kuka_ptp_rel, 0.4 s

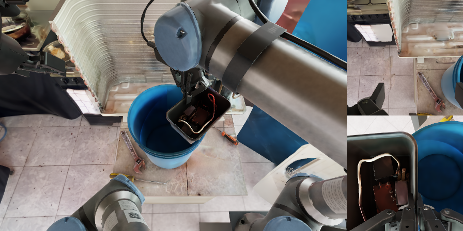R joints -45 -89 -90 -102 104 -91, 357 -27 452, -29 4 -96, 70 69 -19, 5. L joints -45 -54 -111 -85 70 39, 373 336 536, 47 -1 -88, 1 -100 2, 88. Camera 46 20 875, 51 -2 -86, 0 -100 2

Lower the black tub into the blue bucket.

R: PTP_REL {A1 0.94, A2 -12.25, A3 -7.57, A4 19.21, A5 -0.70, A6 -3.57}
R: GRIP(0.0)
